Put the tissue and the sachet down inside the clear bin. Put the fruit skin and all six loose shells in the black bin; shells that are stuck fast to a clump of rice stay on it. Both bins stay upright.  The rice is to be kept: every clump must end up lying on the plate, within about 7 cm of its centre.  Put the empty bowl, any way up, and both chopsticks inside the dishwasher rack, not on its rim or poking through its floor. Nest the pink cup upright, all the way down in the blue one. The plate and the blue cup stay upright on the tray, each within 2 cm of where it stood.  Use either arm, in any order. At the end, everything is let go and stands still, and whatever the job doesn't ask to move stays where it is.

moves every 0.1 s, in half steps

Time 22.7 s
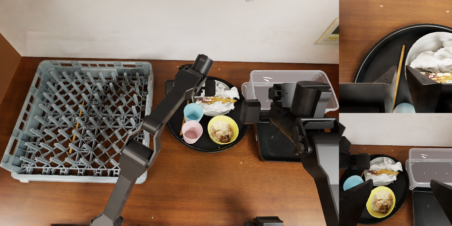C564 R570634326499563578600504498086 L519681360506587550600495497014

L500520498487508487500
L500520498487508487500
L504524496485510485500
L504516498489508487500
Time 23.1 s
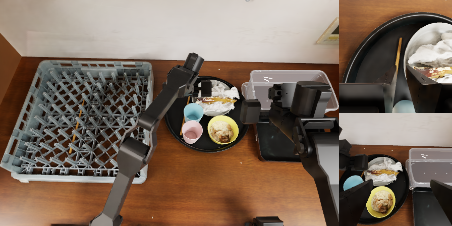C564 R570634326499563578600504498086 L518685360518590540598484493014

L500516498489506489500
L502518496487508487500
L504520498487508487500
L498516500494504494500
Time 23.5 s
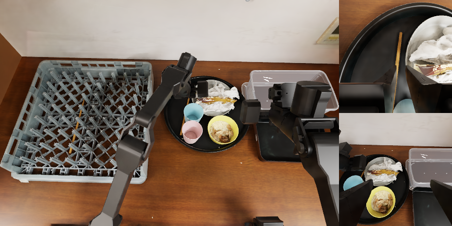C564 R570634326499563578600504498086 L518689360527591532596475491014

L502514500
L504516500
L502516502
L502510500
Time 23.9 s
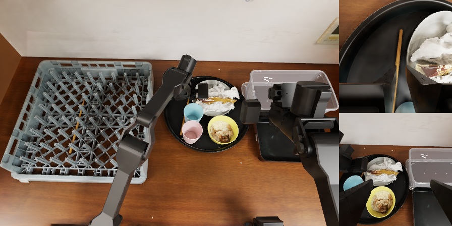C564 R570634326499563578600504498086 L518692359527591532596475490014

L502508498
L500510500
L500510500
L502508500
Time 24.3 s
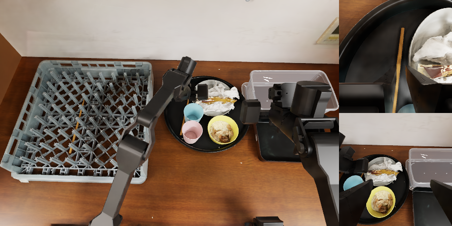C564 R570634326499563578600504498086 L518693359527591532596475490014

L502510500
L502512500
L502508500
L502508500
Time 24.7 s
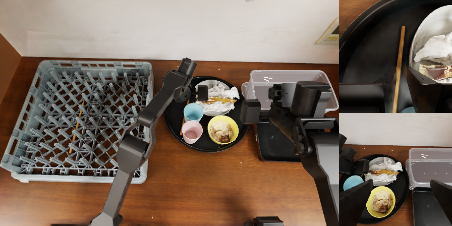C564 R570634326499563578600504498086 L519695359527591532596475490014

L500508500
L502508500
L500508500
L498506500500500508500
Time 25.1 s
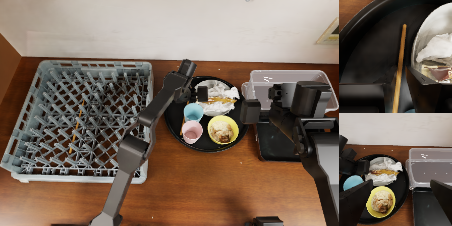C564 R570634326499563578600504498086 L519697359527591532596475490014

L496506500501500514500
L494504500501498516500
L494504500503498514500
L496504502502498508500
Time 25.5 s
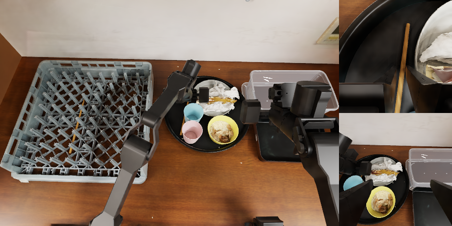C564 R570634326499563578600504498086 L518697359517593533598485490013

hold
hold
hold
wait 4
L494500500
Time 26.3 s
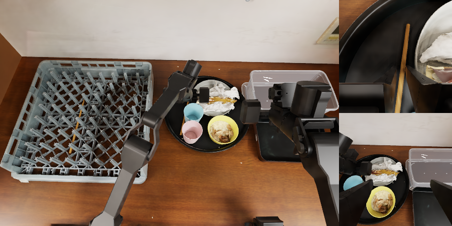C564 R570634326499563578600504498086 L518697359517593533598485490013

L488500503500500498500
L486500505
L486502503498502498500
L490502503
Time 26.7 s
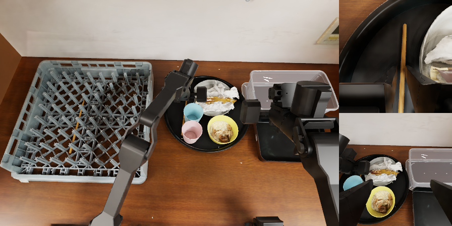C564 R570634326499563578600504498086 L516697360519593533598484490013

hold
L500500500500500500487
L500500498500500500487
hold
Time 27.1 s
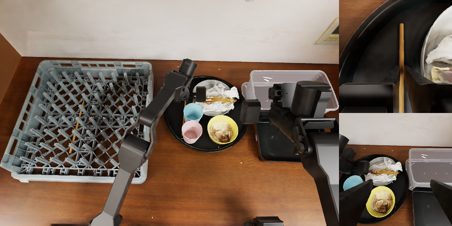C564 R570634326499563578600504498086 L516697360519593533598484490004

hold
hold
L498478498502500500496
L496462498504500500496
L496456500
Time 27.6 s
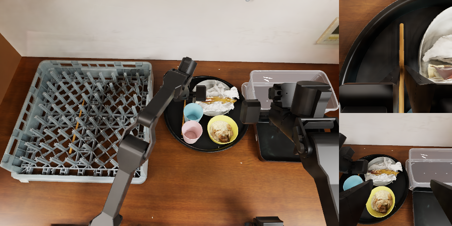C564 R570634326499563578600504498086 L515693360519592534598484490004

L496460500504500498496
L494464500
L496468500
L486434503508500496496
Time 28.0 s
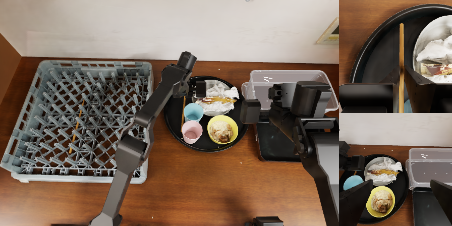C564 R570634326499563578600504498086 L514686360519592535598483489004

L474400503516500493496
L468386504518500491496
L468384504518500491496
L482430501510500495496
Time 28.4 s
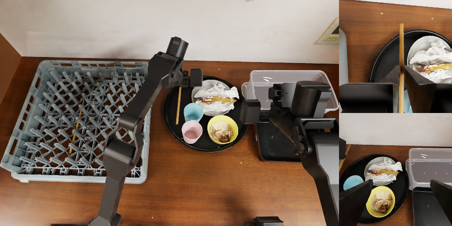C564 R570634326499563578600504498086 L508666361524586545597479488004

L496476500
hold
L502502498
hold
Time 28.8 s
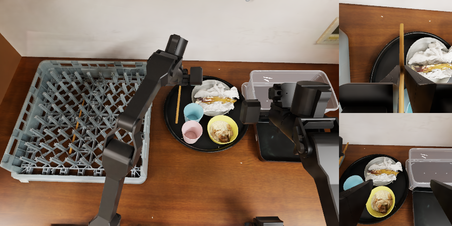C564 R570634326499563578600504498086 L508665361524586545597479487004

hold
hold
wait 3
L486502503
L451504515500498504496
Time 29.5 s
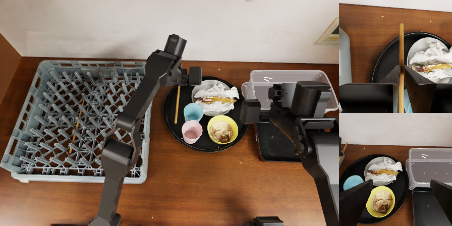C564 R570634326499563578600504498086 L506665361524586545597480487004

L397506527499496510496
L345510532497496514496
L307508526497496516496
L278510515497494516496
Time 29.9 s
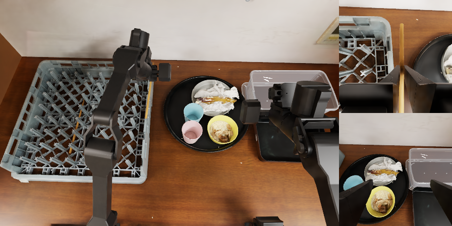C564 R570634326499563578600504498086 L480666366516588544599487490004

L261514496493494516496
L254514471491494516496
L259514448491494514496
L276512429491494510496
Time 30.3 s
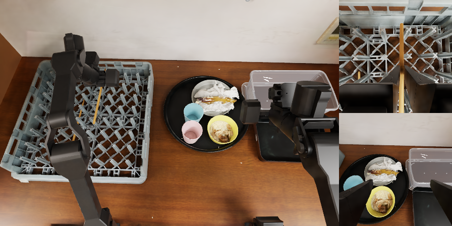C564 R570634326499563578600504498086 L426668360505592540600496495004

L300510418492496508496
L331508413492498506496
L366510419494498504496
L405506435496498504496
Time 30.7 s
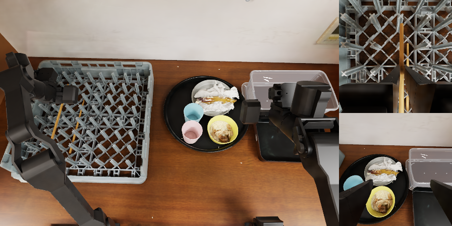C564 R570634326499563578600504498086 L395669343502593536600499497004

L446502459
L481500487
hold
hold
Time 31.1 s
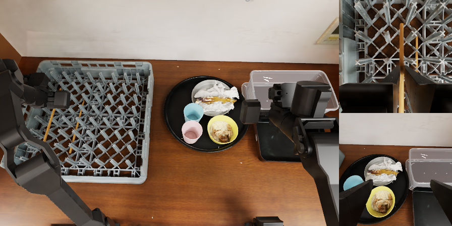C564 R570634326499563578600504498086 L390668340501593536600500497004

hold
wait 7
L498518500
L498562502
L498596500
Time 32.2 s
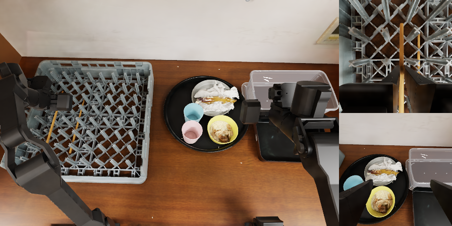C564 R570634326499563578600504498086 L390676340501593536600500497004

L500586498
L502542498
L500508500
hold
